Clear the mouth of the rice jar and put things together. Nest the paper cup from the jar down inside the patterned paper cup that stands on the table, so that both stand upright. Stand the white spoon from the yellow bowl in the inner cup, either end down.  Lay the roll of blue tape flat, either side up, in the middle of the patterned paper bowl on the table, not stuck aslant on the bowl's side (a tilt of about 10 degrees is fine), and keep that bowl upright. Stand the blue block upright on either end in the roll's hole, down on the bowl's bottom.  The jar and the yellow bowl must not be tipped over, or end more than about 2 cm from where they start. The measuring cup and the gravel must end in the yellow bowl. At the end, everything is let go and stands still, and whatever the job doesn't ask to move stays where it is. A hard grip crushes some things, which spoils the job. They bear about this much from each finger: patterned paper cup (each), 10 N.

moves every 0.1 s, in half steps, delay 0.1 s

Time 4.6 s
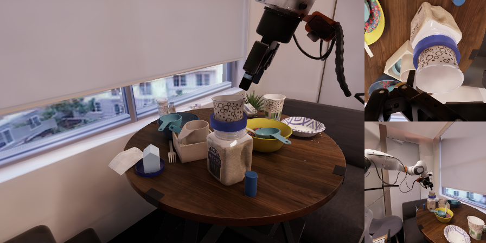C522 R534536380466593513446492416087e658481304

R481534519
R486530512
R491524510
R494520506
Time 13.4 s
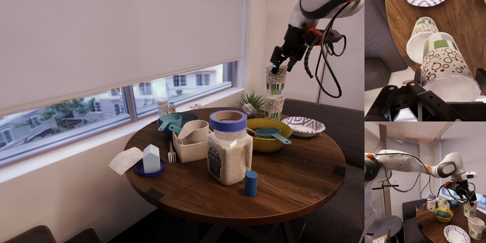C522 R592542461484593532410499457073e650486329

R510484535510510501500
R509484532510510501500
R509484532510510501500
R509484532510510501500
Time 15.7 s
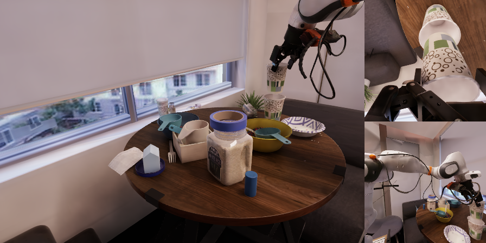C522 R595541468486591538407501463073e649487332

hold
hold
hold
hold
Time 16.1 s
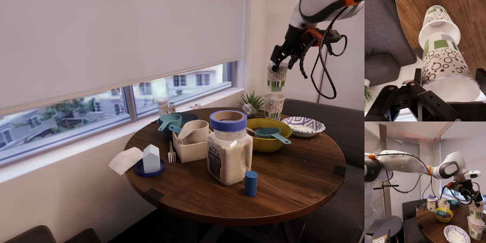C522 R595541467486591538407501463073e650487331

hold
R499516504497500501500
R498534508494500505500
R498556508494500505500
R496572511496500505500
R496582511
R496586511
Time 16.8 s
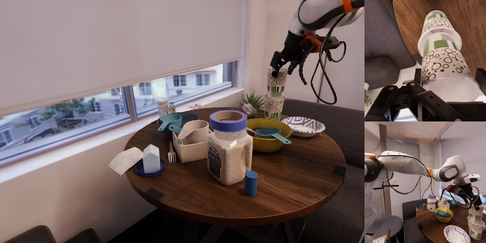C522 R595548467486592537407500463073e650487331

R498562512
R499556510
R499548510
R499546510
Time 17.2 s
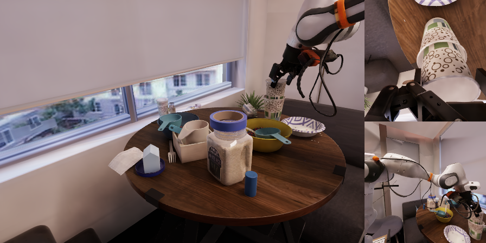C522 R595558467486592537407500463073e649488332

R499544510
R498540512
R498534512
R498526512
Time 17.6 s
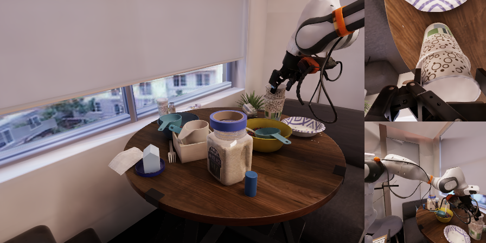C522 R595563466486592537407500463073e649488333

R498524512
R498524512
R498524512
R498522512
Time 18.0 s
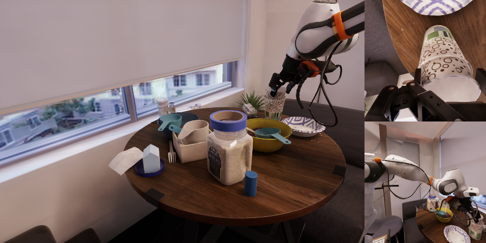C522 R595566466486592537407500463073e649488333

R498520512
R498514514
R498510514
R498508514
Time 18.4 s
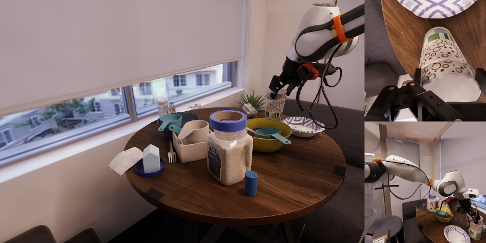C522 R595568466486592537407500463073e648488333

R498508514
R498508514
R498506514
R498504514499498502515
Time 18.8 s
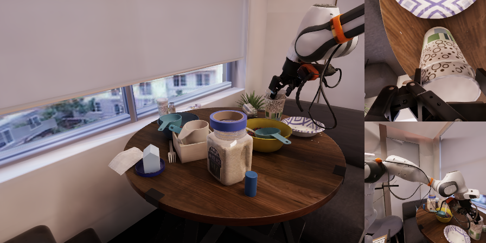C522 R595569466484592536407499463073e648488334

R496498511500498500515
R498498508500498500512
R497498503
hold
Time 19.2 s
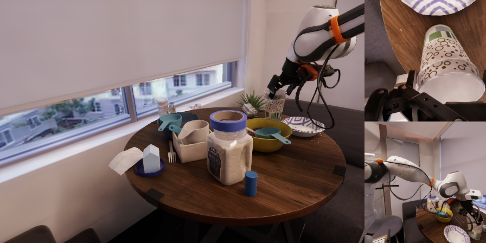C522 R595569468484592536407498463087e648489335

hold
hold
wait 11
R507480485
R512462475
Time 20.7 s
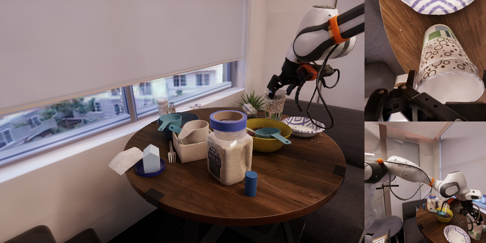C522 R595569468484592536407498462087e648489334

R500444448498496499500
R487434422499492497500
R468444408499488497500
R457460404499484496500
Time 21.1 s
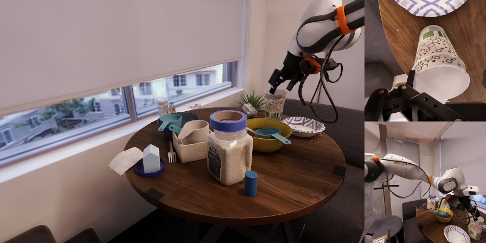C522 R593562463482592534408497460087e650487331

R451476405500484494500
R467490431502488494500
R467494433502488494500
R465492432502488494500
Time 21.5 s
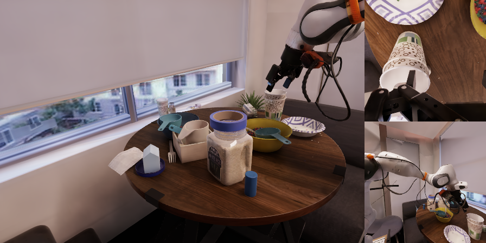C522 R584557451480593532412497453087e652485324

R457488423500486494500
R469490438502490494500
R467488437502490494460
R466488435502490494460
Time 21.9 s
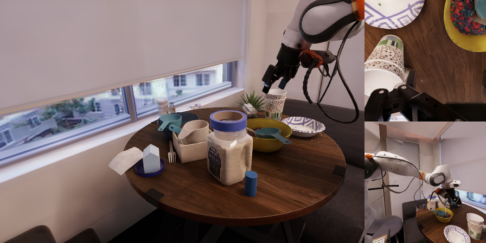C522 R576555441478593529416497446085e653483320

R458486426502488494460
R469488440501492496460
R467488437501490496465
R466488437502490494474
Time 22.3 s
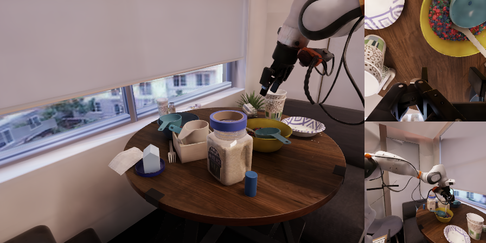C522 R569553432477594527420498440049e653483317

R458486428502488494483
R468490442502492494493
R468488442501492496500
R466488441501492496500
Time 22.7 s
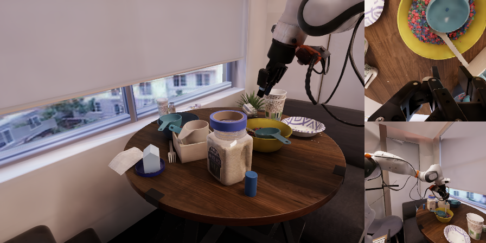C522 R562551424476594525424498435032e653482315

R459486432501490496500
R467488445501492496500
R464486442501492496500
R462484442501492496500
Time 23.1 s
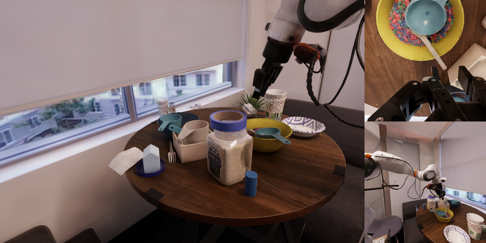C522 R555550415476594522429498429032e653482313

R452482434501490496500
R463482451501492496500
R459482449501492496500
R457480449501492496500
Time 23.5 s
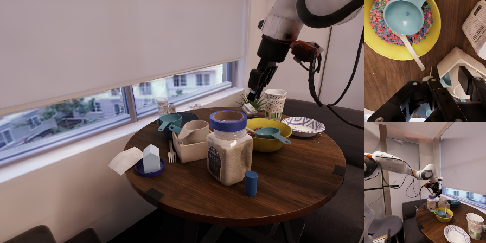C522 R548548406475595520435499424032e653482312

R448480439501490496500
R458484453503494499500
R456484453501494498500
R458486455501494498500
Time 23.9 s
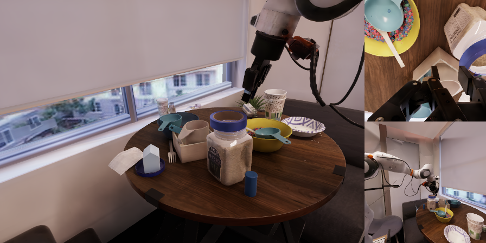C522 R540545396475595517441499419032e652482311

R456484454501494498500
R454486458501494498500
R464492474
R470494482501500498500
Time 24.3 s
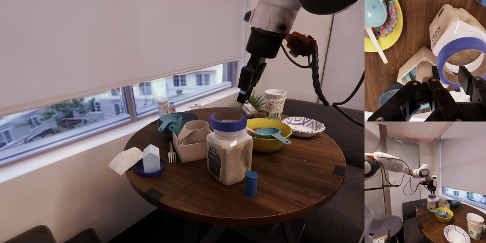C522 R535543388474595516446499416032e651482310

R473498487
R472498489501502498500
R474498490
R475498492501502498500
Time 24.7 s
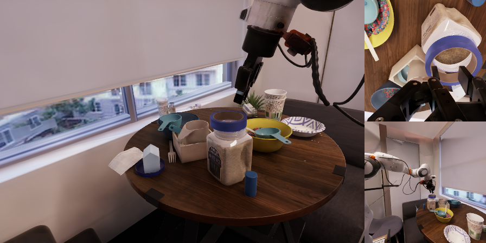C522 R532542386474595515448499415032e651482310

R477498493
R479498493501502498500
R479498493
R482498498
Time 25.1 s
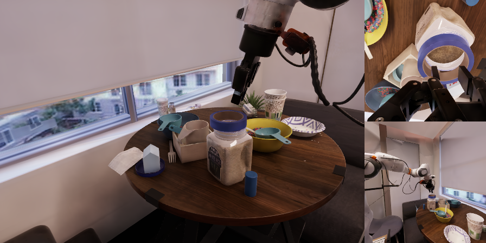C522 R530542383474596514449499414032e650482310

R485500501
R488500505
R489502507
R491502508
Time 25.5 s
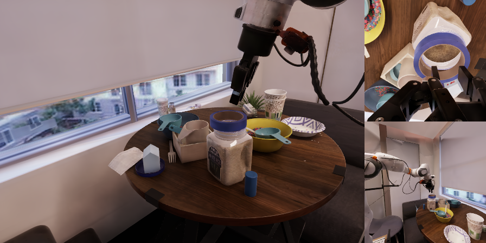C522 R529542382474596514450499413032e649482311

R492502506
R494502506
R496500507
R500500506
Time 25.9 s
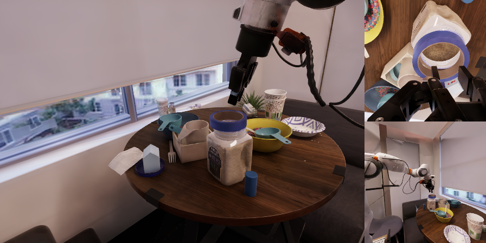C522 R528542382475596514448499415032e648483311

R501500504
hold
hold
hold
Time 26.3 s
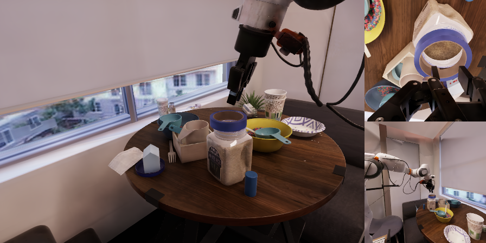C522 R528542383475596515447500415032e648483312

hold
R497512501
R495526503
R492544506
R487558508
R484562512
R482560511
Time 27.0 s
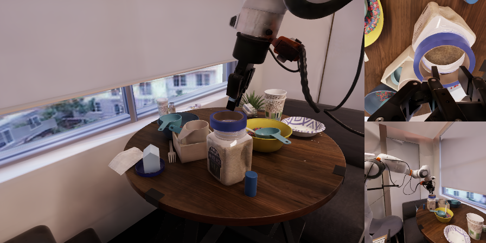C522 R527547384477596514448500415032e646483313

R482550509
R485542508503498505500
R487530507503498505500
R492522506505498506500
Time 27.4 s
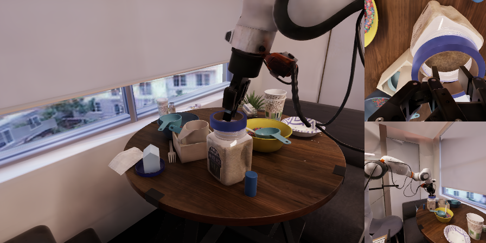C522 R525554385477597513448500415032e644484315

R494512505505498506500
R495508503505498506500
R497504501503500505500
R497504501503500505500
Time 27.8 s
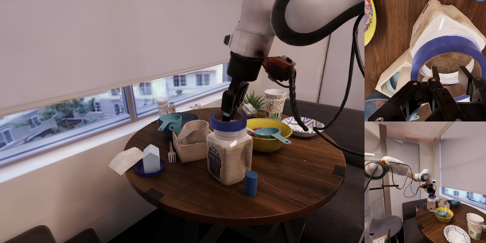C522 R525556385477596514448500415032e643484315

R497504503503500505500
R499504502
R502502501501500503536
R504500499501500503536
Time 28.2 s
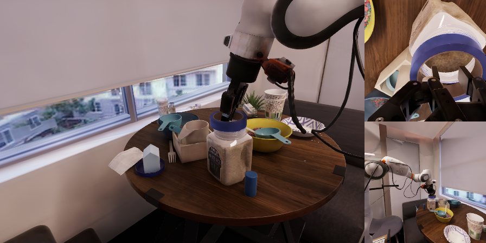C522 R524556385476596514448500415033e643484315

R504498499502500501534
R507496498500500500525
R507496498500500500519
R504496499500500500519
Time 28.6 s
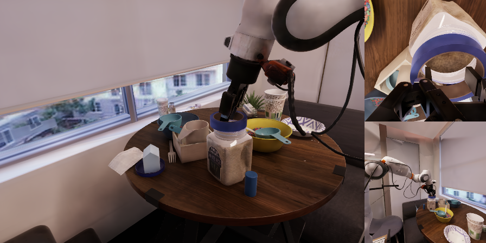C522 R524557385475596515448500415049e644484315

R503496499500500500519
R502498501500500500519
R500498500500500500519
R500500500500500500519
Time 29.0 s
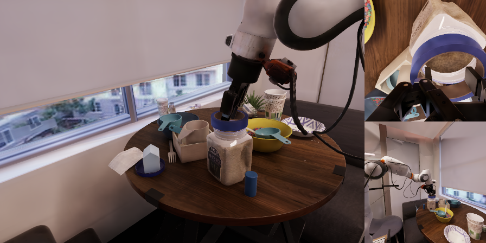C522 R525556385475596515448500415049e645484314

R500500500500500500519
R503480499500500500519
R505460497500500500519
R530450512500502500519
R554450528499506497519
R561460532497506497519
R570476539497508497519
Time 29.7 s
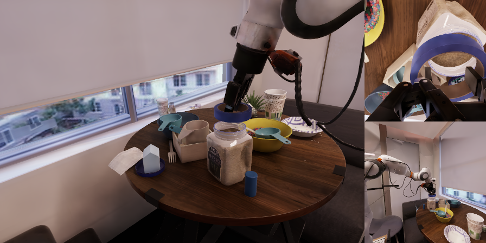C522 R530549389475595517445501416049e648483313

R574490538497508497519
R580498538496508499519
R584504539494506498519
R586506540494506498519
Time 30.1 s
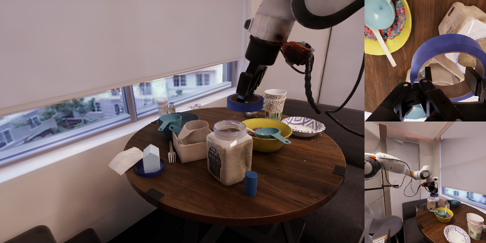C522 R539548396476595519441501420049e651482311

R582508539496508501519
R580512538496508501519
R578516537496508501519
R574518538497506503519
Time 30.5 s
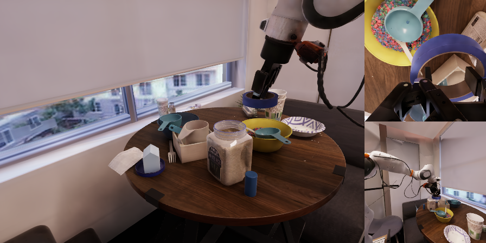C522 R552549404479596520436502423049e655482310

R571522539497506503519
R571524541499508504519
R568526543499508504519
R568526545499508504519
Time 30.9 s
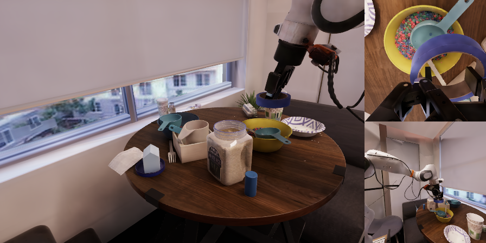C522 R565553411481596521431502427049e658481309

R568528545499508504519
R567526546501508504519
R567526546501508504519
R567526546501506504519
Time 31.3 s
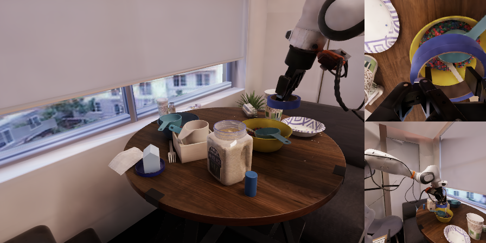C522 R577557418482596522427502432049e660481309

R565526546501506504519
R565528548501508504519
R565528548501508504519
R564528550501508504519
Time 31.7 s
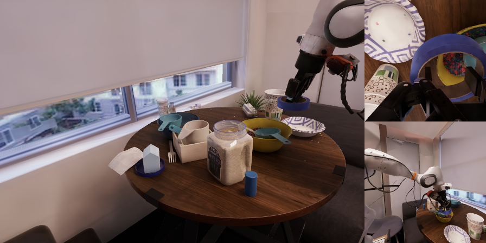C522 R589562426483596523423502436049e662481309

R563528552499508504519
R558528550499506504519
R546526548499506504519
R534526544501504504519
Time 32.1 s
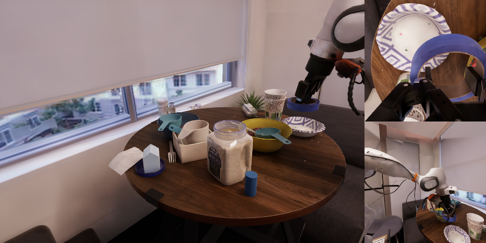C522 R600566432484596524419501441049e663481310

R516520535501502504519
R511516531501500503519
R508514528499500502519
R508512528499500502519
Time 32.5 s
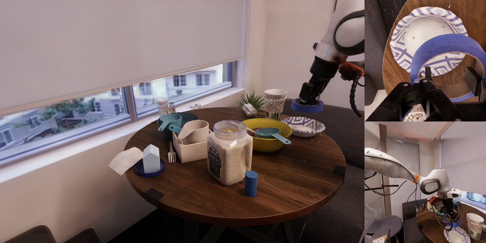C522 R606568435484596525418501443049e663481311

R508512528499500502519
R505512529501500503519
R504510528501500503519
R504510528501500503519
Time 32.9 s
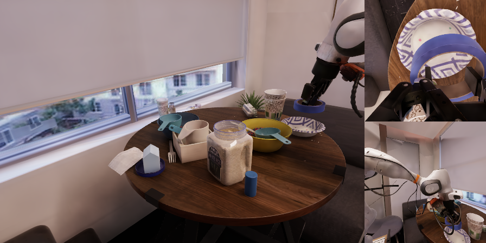C522 R609569437485596525417501445049e662481312

R504510527499498502519
R499508523499498502519
R496506520499498504519
R490504518501498504519
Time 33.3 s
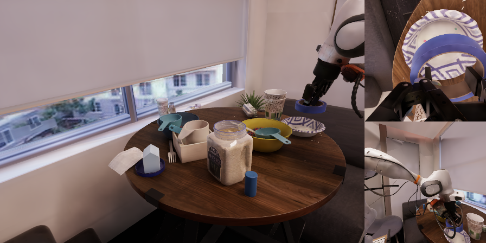C522 R611570438485596525416501446049e662482313

R490502518501496503519
R490504518501496503519
R490504518501496503519
R491504516499498502519
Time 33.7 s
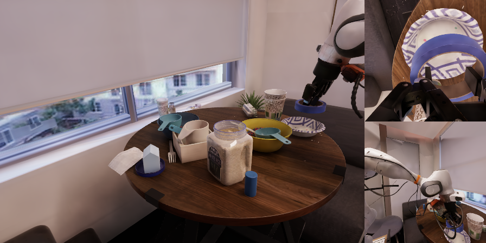C522 R610570438484596525416501445049e662482313

R493502515500498500519
R496498511500500500519
R498496508500500500519
R499496502500500500519
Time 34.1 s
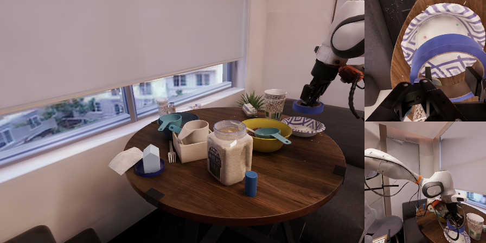C522 R609571440484595525417500444049e661482315

R501498498500500500519
R501498496500500500519
R501500496498500499519
R501500496498500499519
R501500496498500499519
R501500496498500499519
R501500496498500499519
R501500496498500499519
R499500496498500499519
R499500496500500500519
R499500496500500500519
